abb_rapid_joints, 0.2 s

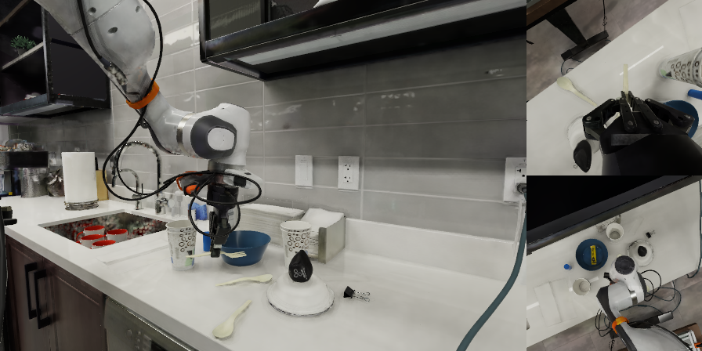R joints -1 7 9 -125 8 127 32, 519 98 96, -9 11 -99, 46 88 6, 12. Camera 104 -437 345, 74 67 -10, 67 -74 -1
MoveAbsJ [-0.6,6.6,8.6,-124.6,7.9,126.7,31.6], vmax, fine, tool0;
g_MoveTo 12.0;

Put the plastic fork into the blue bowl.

MoveAbsJ [-0.1,15.2,8.9,-108.8,10.5,114.4,37.3], vmax, fine, tool0;
g_MoveTo 0.0;
